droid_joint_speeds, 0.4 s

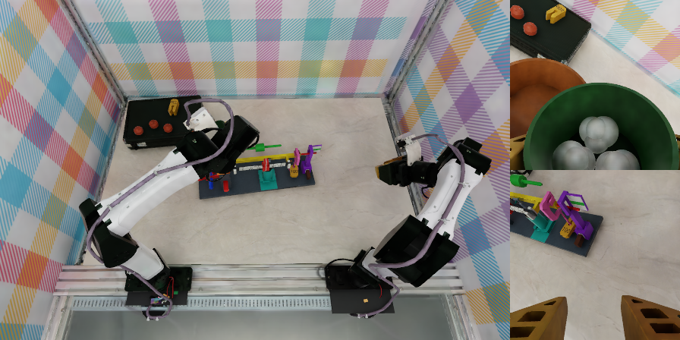R joints -41 77 74 -82 -50 -64, 256 -355 241, 54 54 -64, 51 -82 -25, 36. L joints -51 89 95 -64 -47 -76, 321 108 308, 79 18 -58, 45 -81 37, 75. Camera -163 1 960, 50 1 -87, -1 -100 -1

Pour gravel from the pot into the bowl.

[0.00, 0.00, 0.00, 0.00, 0.00, 0.00, 0.62, 0.25, -0.13, -0.02, 0.07, 0.61, -0.18, 0.62]
